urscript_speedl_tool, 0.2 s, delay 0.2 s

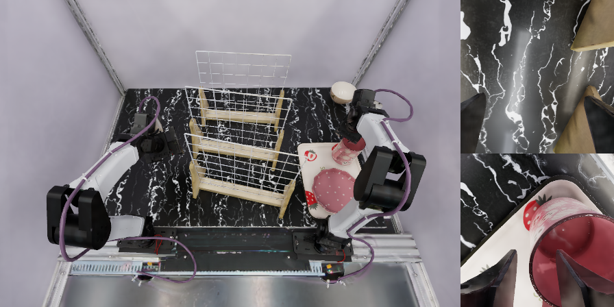R 438 740 507, 37 83 42, 74 1 -67, 34. L -241 756 444, 14 84 52, 95 -27 18, 88. Camera 854, -1 86 51, 100 1 0

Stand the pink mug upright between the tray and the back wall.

speedl(in_tool([-0.007, 0.000, 0.007, 0.00, 0.00, 0.00]), a=5) # right
rq_move(160) # right
speedl(in_tool([0.000, 0.000, 0.000, 0.00, 0.00, 0.00]), a=5) # left
rq_move(0) # left
